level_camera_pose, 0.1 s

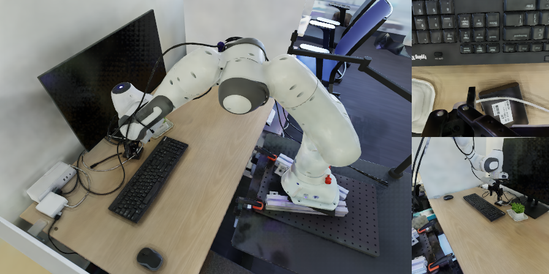R -290 849 675, 1 100 1, -43 1 -90, 84. Camera 930, 0 75 66, 100 0 0
R428712419501600501457501410084

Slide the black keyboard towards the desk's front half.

R423717419501600500458500409085
